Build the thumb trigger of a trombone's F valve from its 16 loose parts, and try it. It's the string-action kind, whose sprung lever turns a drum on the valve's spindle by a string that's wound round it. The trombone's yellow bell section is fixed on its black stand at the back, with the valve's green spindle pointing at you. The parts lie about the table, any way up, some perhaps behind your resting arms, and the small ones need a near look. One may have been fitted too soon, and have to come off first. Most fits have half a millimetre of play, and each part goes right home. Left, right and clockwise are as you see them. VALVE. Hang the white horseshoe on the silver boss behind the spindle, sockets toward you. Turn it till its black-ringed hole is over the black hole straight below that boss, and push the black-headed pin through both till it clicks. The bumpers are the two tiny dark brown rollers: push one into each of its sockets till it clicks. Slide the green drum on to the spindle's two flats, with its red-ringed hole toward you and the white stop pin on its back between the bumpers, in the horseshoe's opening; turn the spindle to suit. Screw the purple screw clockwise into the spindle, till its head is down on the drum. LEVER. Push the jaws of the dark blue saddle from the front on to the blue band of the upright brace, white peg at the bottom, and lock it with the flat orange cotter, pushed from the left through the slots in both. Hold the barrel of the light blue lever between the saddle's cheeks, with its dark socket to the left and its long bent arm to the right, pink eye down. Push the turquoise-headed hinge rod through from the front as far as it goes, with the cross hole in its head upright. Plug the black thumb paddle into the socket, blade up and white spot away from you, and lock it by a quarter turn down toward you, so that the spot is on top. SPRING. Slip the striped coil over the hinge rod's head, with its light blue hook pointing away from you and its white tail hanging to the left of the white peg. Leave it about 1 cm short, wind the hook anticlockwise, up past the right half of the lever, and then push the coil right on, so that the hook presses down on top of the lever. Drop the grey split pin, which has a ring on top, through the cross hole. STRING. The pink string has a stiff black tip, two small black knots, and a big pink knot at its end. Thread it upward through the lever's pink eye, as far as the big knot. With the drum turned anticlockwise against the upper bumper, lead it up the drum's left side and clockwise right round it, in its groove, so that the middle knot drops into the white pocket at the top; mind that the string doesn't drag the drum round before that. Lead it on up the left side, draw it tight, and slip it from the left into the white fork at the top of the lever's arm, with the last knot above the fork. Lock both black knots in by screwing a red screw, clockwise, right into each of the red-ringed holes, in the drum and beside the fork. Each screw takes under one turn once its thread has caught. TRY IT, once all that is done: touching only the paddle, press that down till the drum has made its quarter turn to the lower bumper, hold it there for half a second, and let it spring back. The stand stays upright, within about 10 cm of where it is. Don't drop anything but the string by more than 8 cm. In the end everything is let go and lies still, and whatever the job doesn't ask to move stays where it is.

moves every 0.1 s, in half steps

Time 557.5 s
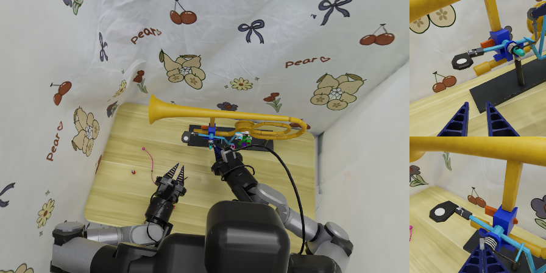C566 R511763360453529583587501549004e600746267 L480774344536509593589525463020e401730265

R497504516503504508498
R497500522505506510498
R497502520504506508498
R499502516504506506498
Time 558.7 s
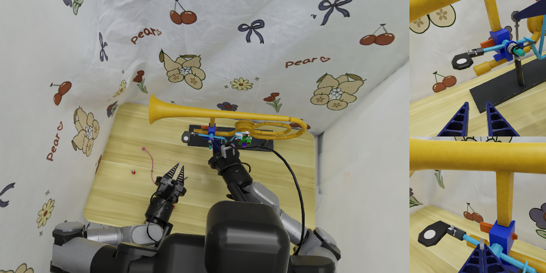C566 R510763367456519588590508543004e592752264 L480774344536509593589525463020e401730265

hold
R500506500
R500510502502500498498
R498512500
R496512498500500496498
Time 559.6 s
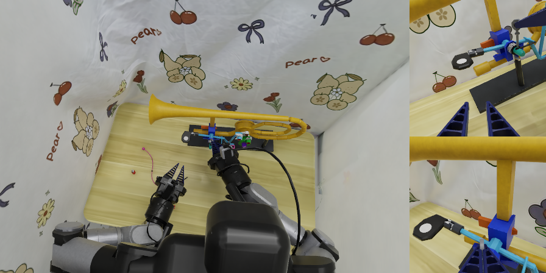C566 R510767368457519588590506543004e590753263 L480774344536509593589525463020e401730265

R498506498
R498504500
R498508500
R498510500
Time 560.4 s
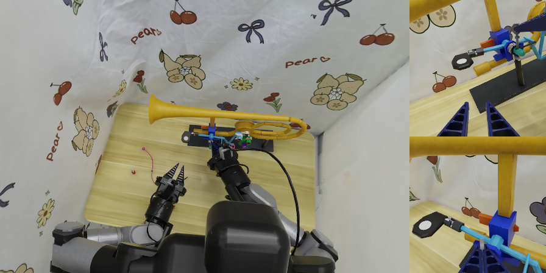C566 R509768367457519588590506543004e590753262 L480774344536509593589525463020e401730265

hold
hold
R498502500
R498508500502498500498
R498512500
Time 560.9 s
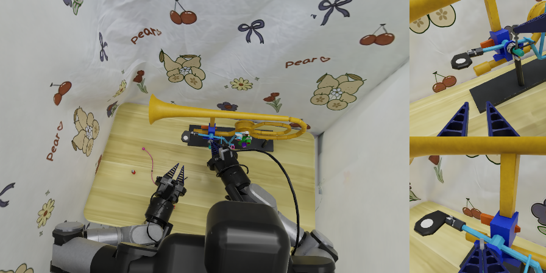C566 R509769367456519588590505544004e590753262 L480774344536509593589525463020e401730265

R500514500
R500510500
R500510500
R500510500
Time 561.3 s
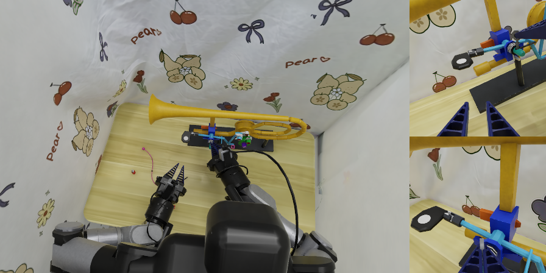C566 R509771367456519588590505544004e589754261 L480774344536509593589525463020e401730265

R498510500502500500498
R498508500
R500508500
hold
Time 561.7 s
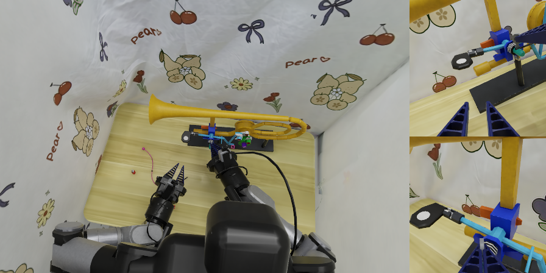C566 R509773367456518588590505544004e588755260 L480774344536509593589525463020e401730265

hold
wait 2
R500500500500500500514
R500500500500500500508
hold
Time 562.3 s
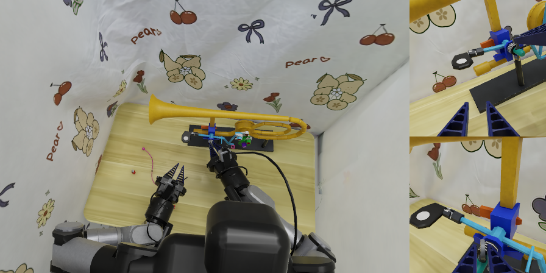C566 R509773367456518588590505544012e588755260 L480774344536509593589525463020e401730265

hold
hold
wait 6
R507498488
R511496479
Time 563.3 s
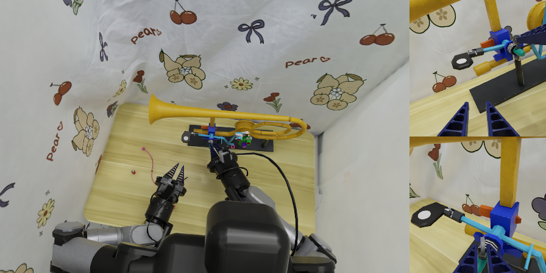C566 R510772366456518588590505544012e589755259 L480774344536509593589525463020e401730265

R513496477
R505496486
R505498488
R505498488
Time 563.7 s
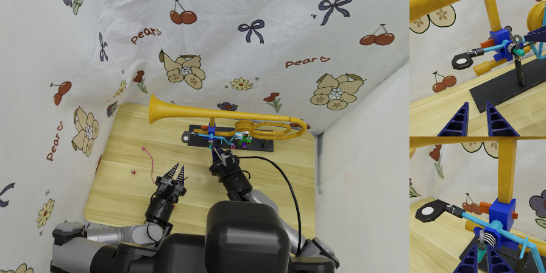C566 R511772363456518588590505544012e591755256 L480774344536509593589525463020e401730265

R505498488
R505498488
R505498488
R505498488
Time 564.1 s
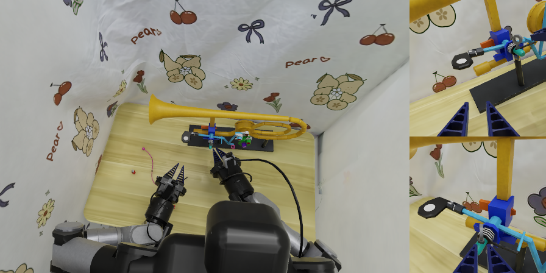C566 R512771361456518588590505544012e592755254 L480774344536509593589525463020e401730265

R503498492
R502500496
hold
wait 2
L498502504500498502500e502502500
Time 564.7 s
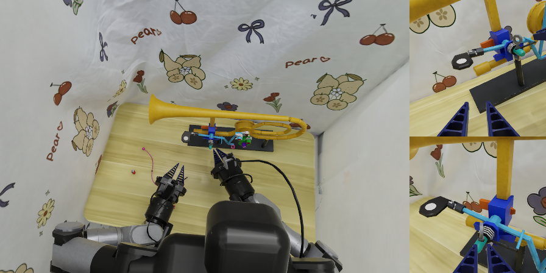C566 R512771360456518588590505544012e593755254 L480775344536509593589526463020e401730265

L493504510500496504500e502502504
L483508519500492506500e504504506
L476512530499490510500e507504510
L470516536497486512500e509506511
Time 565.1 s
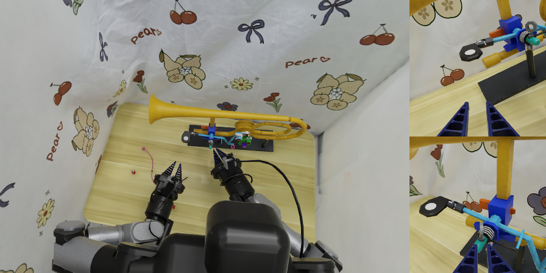C566 R512771360456518588590505544012e593755254 L476778348530513595589531468020e402731266

L465518542497484514500e511508515
L461522547495482516500e513510517
L453524549493480518500e515510519
L451528549491478521500e517510523
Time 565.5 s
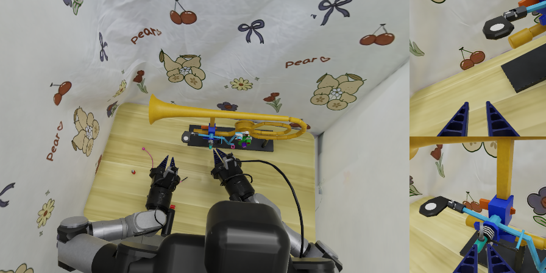C566 R512771360456518588590505544012e593755254 L466784357514522597588541478020e405733270

L447532547487478523500e520510525
L449534543483478523500e520510525
L446536539479478523500e522510527
L452538533477480521500e522508529
